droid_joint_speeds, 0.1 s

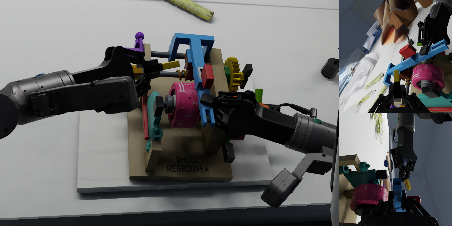R joints 55 58 -95 -102 -31 -14 -28, 407 -17 179, 39 92 -2, 7 -1 100, 12. L joints -63 64 93 -101 -24 -28 -6, 458 65 200, 41 -90 -13, -69 -21 -69, 12. Camera 2 203 750, 55 -23 -81, -12 -97 19

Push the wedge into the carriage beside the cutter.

[0.00, 0.00, 0.00, 0.00, 0.00, 0.00, 0.00, 1.00, -0.79, -0.47, -0.09, 0.33, 0.40, 0.13, -1.21, 1.00]
